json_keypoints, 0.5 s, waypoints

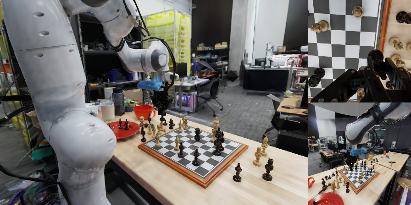R 459 177 158, 2 -2 -100, -5 100 -2, 22. Camera -100 -405 431, 64 73 -26, 75 -66 -3
{"arm": {"points": [456.4, 179.2, 278.0, 460.4, 156.4, 158.4, 458.3, 198.0, 157.6]}}

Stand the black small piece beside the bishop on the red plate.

{"arm": {"points": [351.5, 391.2, 299.9, 354.9, 382.4, 179.9, 347.6, 401.4, 180.0]}}
